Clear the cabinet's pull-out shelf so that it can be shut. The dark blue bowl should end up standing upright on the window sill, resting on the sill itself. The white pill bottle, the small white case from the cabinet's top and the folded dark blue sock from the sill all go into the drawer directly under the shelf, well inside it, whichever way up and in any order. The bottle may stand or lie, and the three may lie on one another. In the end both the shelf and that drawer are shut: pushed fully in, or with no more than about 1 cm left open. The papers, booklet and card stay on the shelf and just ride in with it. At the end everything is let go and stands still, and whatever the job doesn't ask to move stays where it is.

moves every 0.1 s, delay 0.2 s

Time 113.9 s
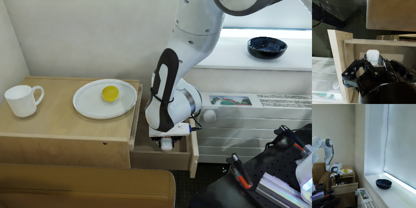C540 R512688407505600499400505503045e544523371

R479520508502501506490
R479518507502501506490
R481516506502501506490
R481515506501502506490
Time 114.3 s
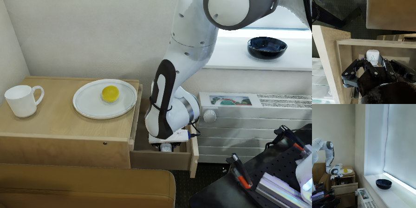C540 R511695407505600499400505503045e542530373

R481513505501502505490
R482512506501502505490
R481512506502501505490
R482511505501501505490
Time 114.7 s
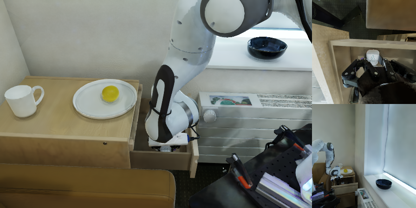C540 R511699408505600499400505503045e541534374

R482508505501501505490
R482505505502501506490
R482503505502502506490
R482501504501502506490
